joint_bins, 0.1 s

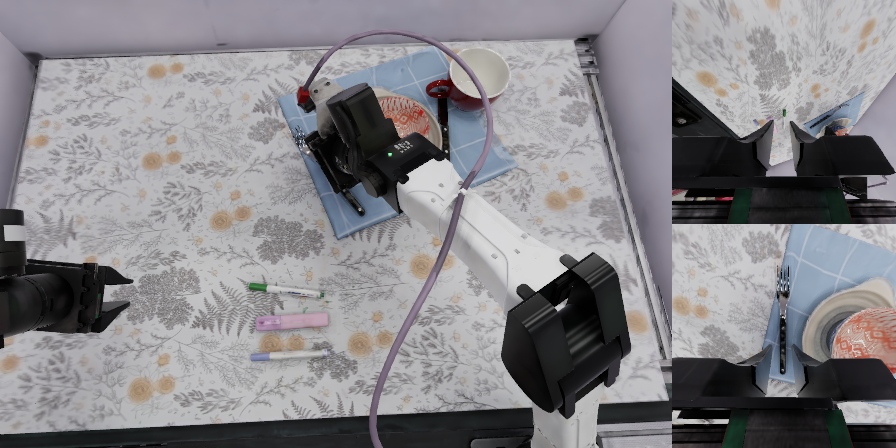R joints 30 126 103 -27 -4 -4, 472 -17 72, 51 37 -77, 59 -81 0, 30. L joints 3 74 67 -68 0 -79, 255 284 164, 27 1 -96, 95 -13 27, 26. Camera 146 1 746, 32 -2 -95, -4 -100 0

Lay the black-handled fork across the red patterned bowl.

128 128 128 128 128 128 81 131 127 128 128 129 130 73
